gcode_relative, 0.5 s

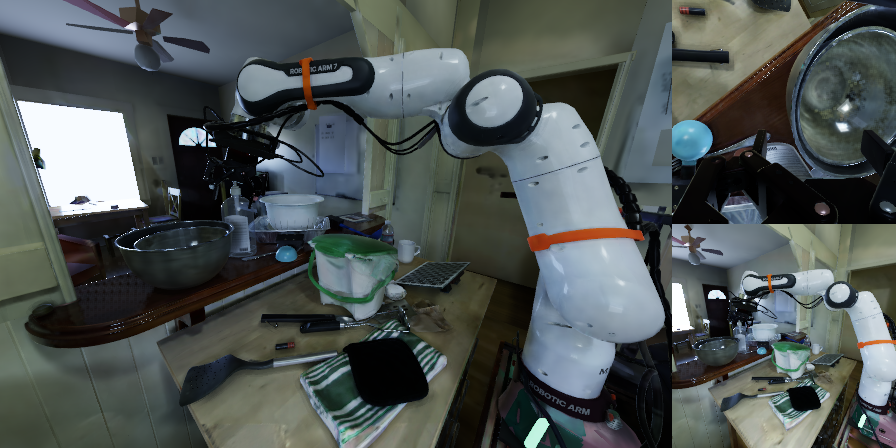R 695 276 207, 20 21 -96, 54 79 29, 85. Camera 89 545 325, 64 -72 -27, -75 -66 2

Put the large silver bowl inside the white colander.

G91 G1 X10.8 Y4.7 Z-71.6 A-1.8 B3.7 C0.1 S70.2
